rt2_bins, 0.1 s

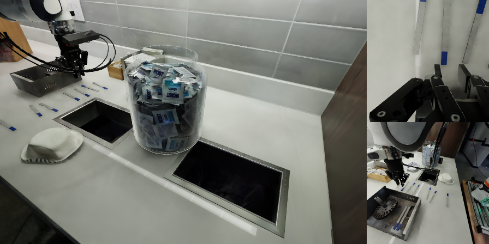R 598 269 60, 1 0 -100, -99 -13 -1, 29. Camera 224 -541 395, 66 43 -61, 56 -83 3

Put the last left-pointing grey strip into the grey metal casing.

0 128 128 121 128 128 128 172
